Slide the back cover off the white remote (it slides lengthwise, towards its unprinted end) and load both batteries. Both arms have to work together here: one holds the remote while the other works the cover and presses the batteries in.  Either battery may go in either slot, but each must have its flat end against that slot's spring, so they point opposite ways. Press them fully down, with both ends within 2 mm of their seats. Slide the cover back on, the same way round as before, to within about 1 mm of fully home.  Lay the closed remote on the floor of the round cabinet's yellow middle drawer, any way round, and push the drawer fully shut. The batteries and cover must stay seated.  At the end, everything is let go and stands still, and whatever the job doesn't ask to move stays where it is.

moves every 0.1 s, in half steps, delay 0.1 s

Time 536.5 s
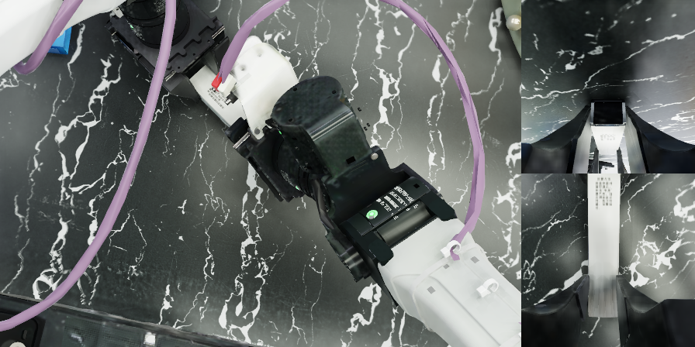C582 R502685285451573547571502570027 L485692303509599488571502570029

R481474525512500509490 L488532474490504509500
R478470528515500511490 L492530467487506507500
R478470528515500511490 L492530467487506507500
R476468530517500512490 L495528462487506505500
R473464535517500512490 L498526457484506504500
R471464535518500514490 L500526455482506504500
R466460541520500514490 L500526455482506504500
R463456543522500516490 L500526455482506504500
R463456543522500516490 L500526455482506504500
R463456545522500516490 L500526455482506504500
R463456543522500516490 L500526455482506504500
R463456543522500516490 L500526455482506504500
R463456543522500516490 L500526455482506504500
R463456543522500516490 L500526455482506504500
R463456543522500516490 L500526455482506504500
R463456543522500516490 L500526455482506504500
R463456543522500516490 L500526455482506504500
R471464535517500512490 L491526469489504507500
R476470530515500511490 L483528481494504510500
R478472528514500509490 L484526483494504510500
R483476522512500508490 L479526490496502511500
R486480518510500506490 L475526499501502512500
R489484515507500505490 L472526504503502514500
R491486512507502505490 L471528507504500516500
R494490510505502503490 L473528506504502516500
R497494505502502502490 L474528504504502516500
R500496502500502500490 L474526504504502516500
R504500499500502498490 L474526504504502516500
R503500497 L474526504504502516500
R503500497 L474526504504502516500
R503500497 L474526504504502516500
R503500497 L474526504504502516500
R503500497 L474526504504502516500
R504500499 L474526504504502516500
R504500499 L474526504504502516500
R503500497 L474526504503502514500
R504500499 L474526504503502514500
R504500499498502498516 L474526504504502516500
R503500497498502498516 L474526504504502516500
R504500499498502498515 L474526504504502516500
R505502493 L474526504504502516500
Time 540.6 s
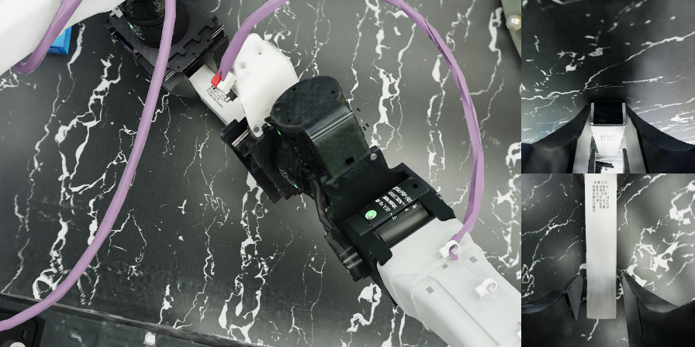C582 R502684287452572549572501569041 L485692303509599488571502570029

R504504489 L474526504503502514500
R502504489 L474526504504502516500
R502504489 L474526504504502516500
R507478486 L474526504503502514500
R511450483 L474526504503502514500
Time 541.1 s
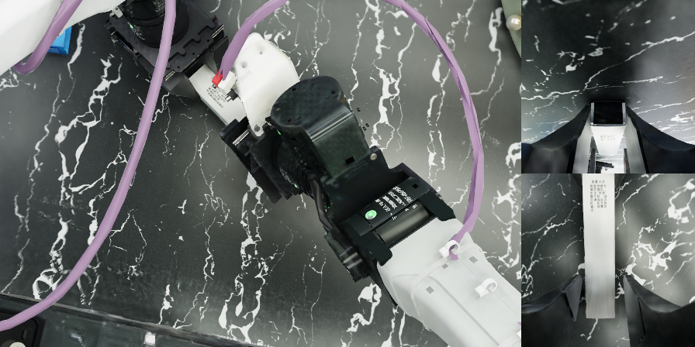C582 R503685286452573549572501569042 L485692303509599488571502570029

R508448488 L474526504504502516500
R503456495 L474526504504502516500
R501480496 L474526504504502516500
R505504493 L474526504504502516500
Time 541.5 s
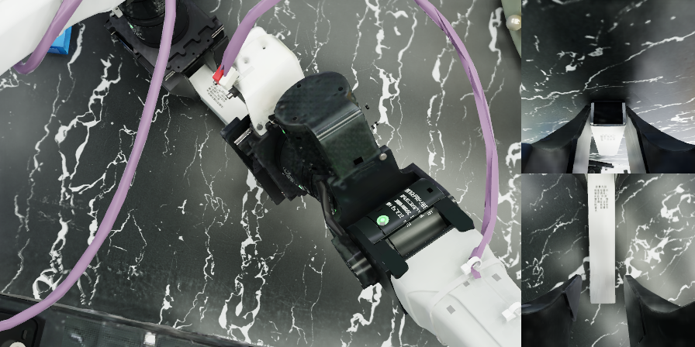C582 R503678285452573549572501569042 L485692303509599488571502570029

R505506493 L474526504503502514500
R503502495 L474526504503502514500
R501502496 L474526504504502516500
L474526504504502516500
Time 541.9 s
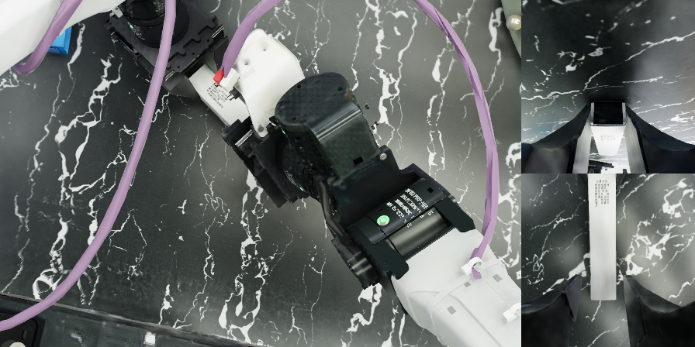C582 R504678285453574548572501569042 L485692303509599488571502570029

L474526504504502516500
L474526504504502516500
L474526504503502514500
R517494511506514501494 L474526504503502514514
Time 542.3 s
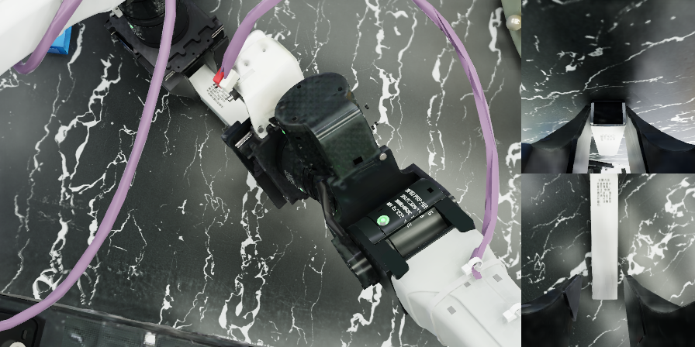C582 R504678284452574548572502569042 L485692303509599488571502570029

R531486520510530500494 L474526504504502516513
R545482529514542499495 L490496500501500506511
R555480535516552498500 L507470505503500497500
R546488531514542499500 L508468508
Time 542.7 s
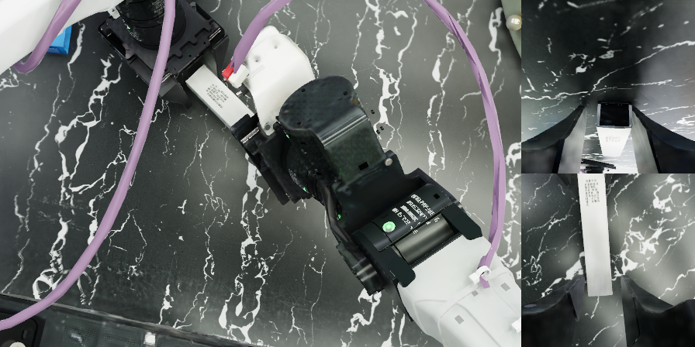C582 R506676286457573553578500563037 L484692302507599487572505570040

R548492530514542499500 L502440510
R550492530514544499500 L499412513505498495500
R550490530514542499500 L499398513505500493500
R551486534516544498500 L475402516506500490500
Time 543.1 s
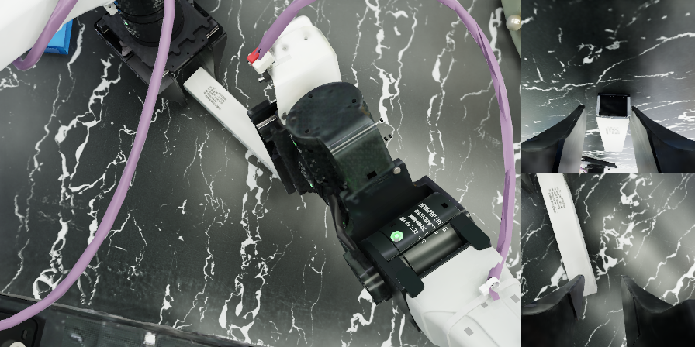C582 R511675289469570564588496547037 L483688302504599485572508569040

R553484535516546498500 L445408519506500490500
R552488531516546498500 L429416522508500490500
R554486531516546498500 L419430524508500490500
R554484531518546498500 L416446519508504492500
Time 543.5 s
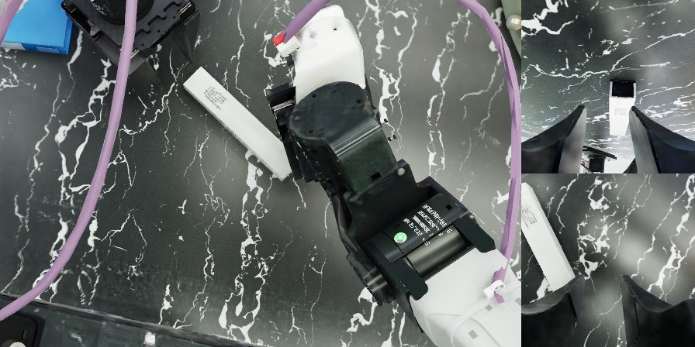C582 R516673292479568571594494534037 L475681305505599485570507571040

R554482531518546498500 L417460513506506492500
R557482532518546500500 L413464516507506494500
R557480532518548500500 L412464518509506494500
R555478533518546500500 L416462519511506493500
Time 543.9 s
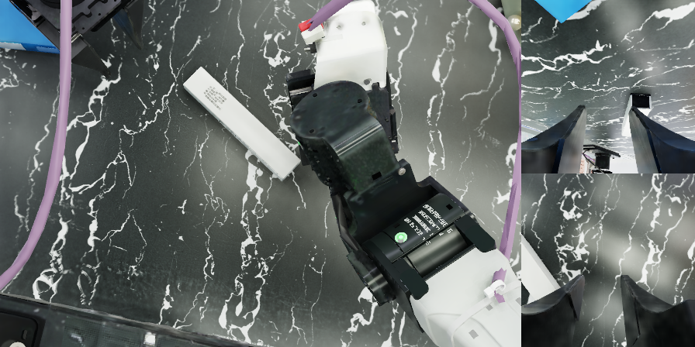C582 R521672294492564576598491517037 L462679308505599484569508572040

R559476536520552498500 L443462511511508493500
R563474541522556497500 L473464506511508493500
R568470546522562497500 L496466501511508493500
R574474545522564497500 L504466499511506493500
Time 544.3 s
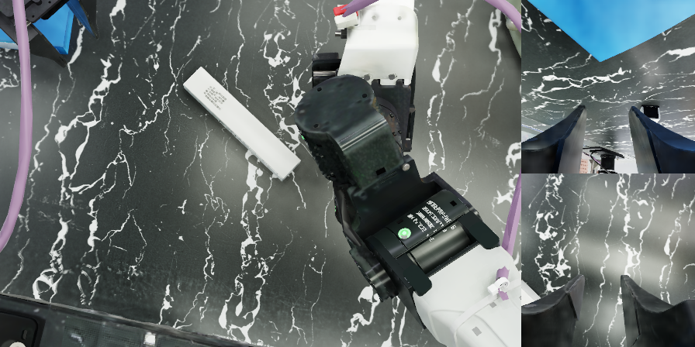C582 R527668298507558581600491498037 L452679310505599484569508572040

R577482540519566494500 L504466501511504493500
R579488533517566492500 L504466501511504493500
R579488531517566492500 L506468501509502494500
R580488529517566492500 L504478501505502495500
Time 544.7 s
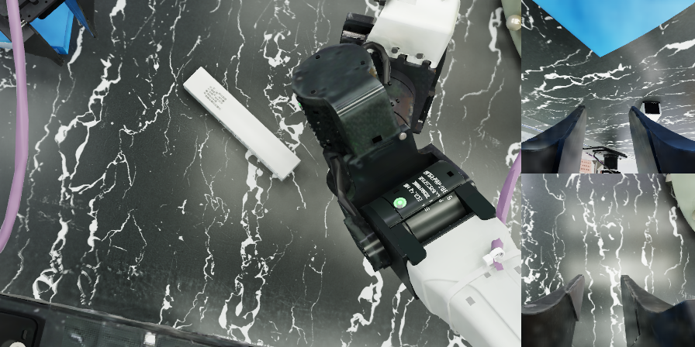C582 R534664304527551581596494472037 L452676310506599487571505571040

R583488524516566490500 L504492499
R583486522516566490500 L504502499
R566494512510552490500 L504504501
R563496508510548490500 L504504501
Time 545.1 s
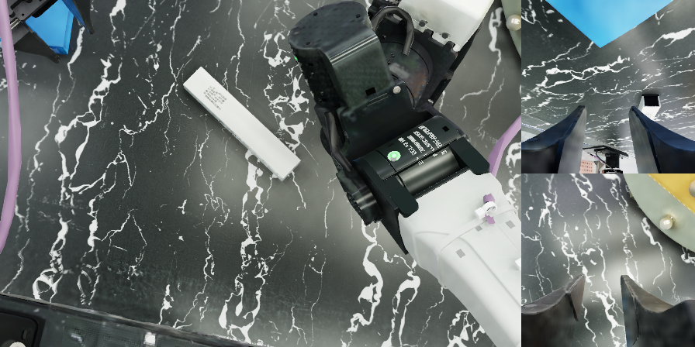C582 R541661310547546575585497448037 L452674310507599489571503570040

R561498505508544488500 L502504502
R559498507508544488500 L502504502
R552500503506536488500 L503504503
R549500497503532487500 L500504502
